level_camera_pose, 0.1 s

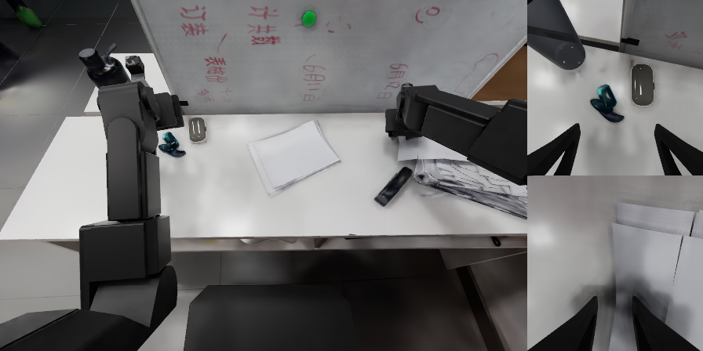R 396 533 438, 29 94 16, 95 -26 -20, 33. L -241 410 385, -12 82 55, 97 -1 23, 74. Base. Camera 557, 0 87 50, 100 0 0
R599633360529594516595474480033 L440603346488582555597499523074 B500500500

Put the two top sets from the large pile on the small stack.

R599634359529594516595474480033 L440603346488582555597500522074
